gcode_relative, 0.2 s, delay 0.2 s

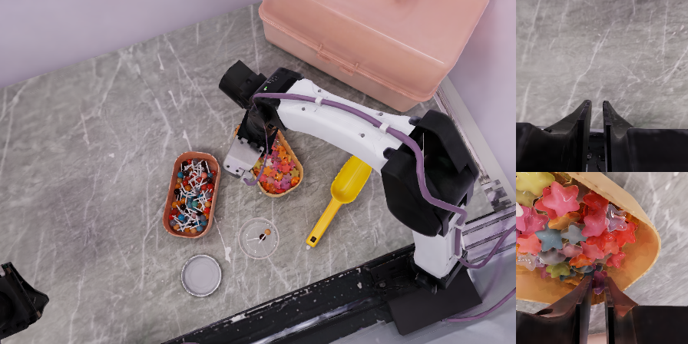R 411 -96 44, 10 18 -98, 67 72 20, 13. L 209 383 153, 37 2 -93, 6 -100 0, 13. Camera 146 -8 752, 23 -7 -97, -35 -94 -1

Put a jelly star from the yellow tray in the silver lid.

T1 G91 G1 X0.1 Y-0.7 Z0.6 A0.0 B0.0 C0.0 S6.1
T2 G91 G1 X0.0 Y0.0 Z0.0 A0.0 B0.0 C0.0 S12.0
